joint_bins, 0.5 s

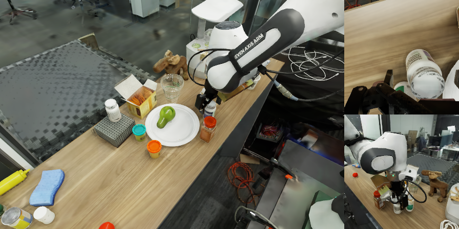R joints -8 18 -4 -132 0 149 2, 519 -109 54, 0 -1 -100, 25 97 -1, 82. Camera 285 415 644, 42 -51 -75, -77 -64 0

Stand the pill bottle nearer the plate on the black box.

128 128 128 128 128 129 128 131
